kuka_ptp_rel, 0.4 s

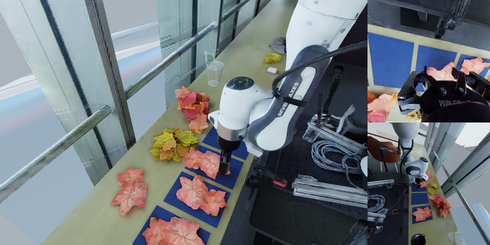R joints 16 32 2 -136 2 170 3, 452 155 33, -2 4 -100, -21 98 4, 75. Camera 345 637 682, 37 -64 -68, -87 -50 0

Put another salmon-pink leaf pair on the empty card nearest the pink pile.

PTP_REL {A1 -1.19, A2 1.82, A3 0.14, A4 -0.99, A5 0.01, A6 2.82, A7 -1.12}
GRIP(54.2)
